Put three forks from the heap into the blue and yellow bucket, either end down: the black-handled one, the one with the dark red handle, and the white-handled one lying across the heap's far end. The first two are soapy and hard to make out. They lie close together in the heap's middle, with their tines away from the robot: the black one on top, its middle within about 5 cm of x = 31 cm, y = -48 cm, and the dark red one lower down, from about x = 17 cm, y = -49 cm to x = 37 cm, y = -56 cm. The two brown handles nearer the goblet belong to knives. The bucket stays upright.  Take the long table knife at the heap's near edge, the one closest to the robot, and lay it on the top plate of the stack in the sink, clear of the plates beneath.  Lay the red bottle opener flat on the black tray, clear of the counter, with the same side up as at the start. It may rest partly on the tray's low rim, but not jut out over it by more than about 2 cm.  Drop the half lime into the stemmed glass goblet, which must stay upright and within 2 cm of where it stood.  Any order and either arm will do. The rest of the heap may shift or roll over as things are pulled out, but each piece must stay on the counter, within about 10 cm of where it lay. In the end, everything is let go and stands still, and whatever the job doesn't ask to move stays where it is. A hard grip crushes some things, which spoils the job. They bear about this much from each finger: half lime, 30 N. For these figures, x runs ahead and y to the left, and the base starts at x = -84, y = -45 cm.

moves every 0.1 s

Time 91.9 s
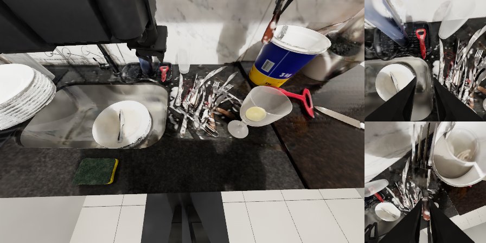C561 R574525357507599511586499449014e601469287 L479553342503590543600500491035e412503302

R524494508503504497500
R525493509504504498500
R530494510505503497500
R540494512506505496500
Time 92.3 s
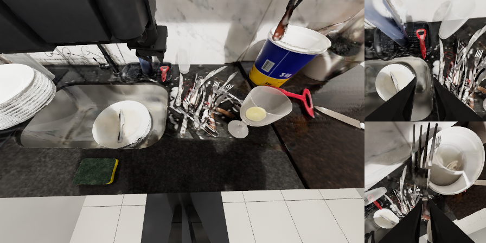C561 R584523361512598516584499446014e604469285 L479553342503590543600500491035e412503302

R528496508504504498500
R525496508504504498500
R530496510505503497500
R540496512505505496500
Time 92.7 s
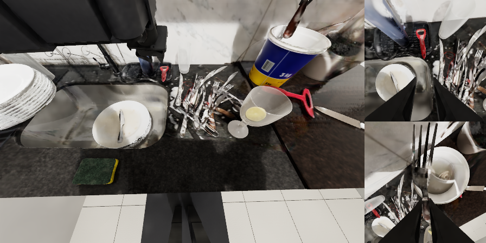C561 R595521364516596521582499443014e607470283 L479553342503590543600500491035e412503302

R529498507503505498500
R525505507504505497500
R528512510506504495500
R533517509506504496500
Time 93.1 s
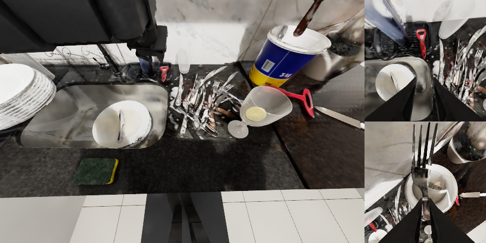C561 R607521368523593529578500438014e610473282 L479553342503590543600500491035e412503302

R524532505505503496500
R512539503506501495500
R500545501504498495500
R494546499503497495500
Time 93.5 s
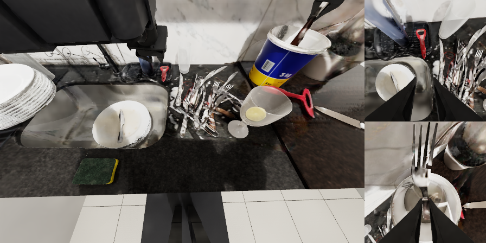C561 R614533370532587538576500435014e617482282 L479553342503590543600500491035e412503302

R493545498504498495500e515538506
R492544498504498496500e515541505
R491533498
R493532498500498500500
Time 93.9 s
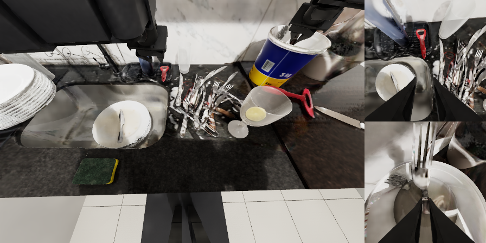C561 R613547369536583542577499436014e621495284 L479553342503590543600500491035e412503302

R497531501
R496528498
R497529496497499501500
R497519499
